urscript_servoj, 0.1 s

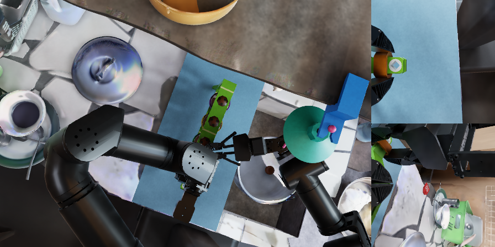R joints -39 -21 57 -92 -21 13 68, 321 148 350, -42 84 -34, 90 45 0, 0. L joints -115 51 -137 -136 -16 -12 -60, 230 159 293, -9 0 -100, 8 100 0, 38. Camera 217 299 1380, 16 -7 -98, 33 -94 12
servoj([-0.6867, -0.3645, 0.9905, -1.6128, -0.3671, 0.2282, 1.1787]) # right
rq_move(255) # right
servoj([-2.0028, 0.8915, -2.3987, -2.3771, -0.2740, -0.2017, -1.0461]) # left
rq_move(153) # left

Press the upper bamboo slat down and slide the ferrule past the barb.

servoj([-2.0024, 0.8844, -2.3936, -2.3563, -0.2651, -0.2154, -1.0408]) # left
rq_move(255) # left
